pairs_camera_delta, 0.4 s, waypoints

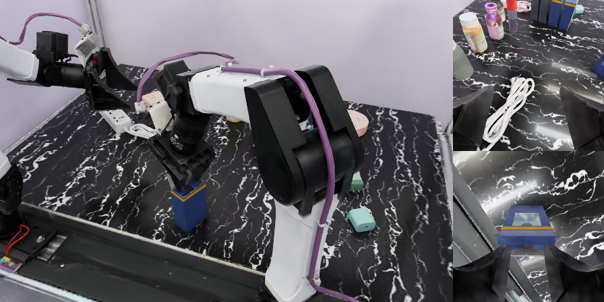R -81 57 777, -29 54 79, 68 -46 57, 41. L -238 -139 931, 100 8 5, -1 60 -80, 86. Camera 651, 0 -78 -63

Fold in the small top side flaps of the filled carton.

R: position x=+4 y=+8 z=+2 rotation rx=-0.7 ry=+0.6 rz=+0.2 grip=-12 | L: rotation rx=-0.1 ry=+0.0 rz=+0.0 grip=+1
